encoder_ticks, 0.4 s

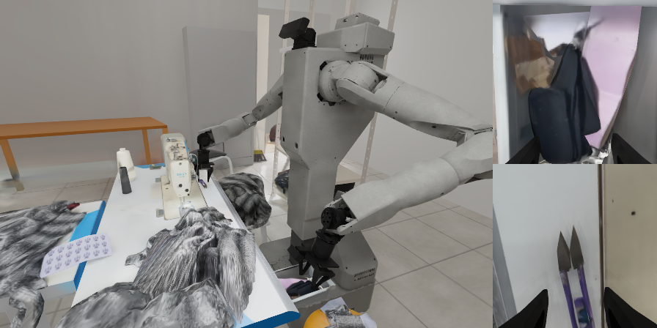R joints -25 -50 45 105 24 -42 74, 505 -207 27, 9 16 -98, 99 -6 8, 45. L joints -48 58 11 -114 72 42 -20, 313 473 -47, 34 -1 -94, 2 -100 1, 56. Camera 684 955 537, -32 -88 -34, -94 34 0
1766,1480,2561,3240,2320,1574,2887,45,1504,2707,2177,749,2871,2529,1816,56

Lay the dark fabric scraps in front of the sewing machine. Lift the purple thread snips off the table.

1769,1487,2563,3226,2318,1582,2886,45,1516,2741,2146,767,2886,2502,1815,56
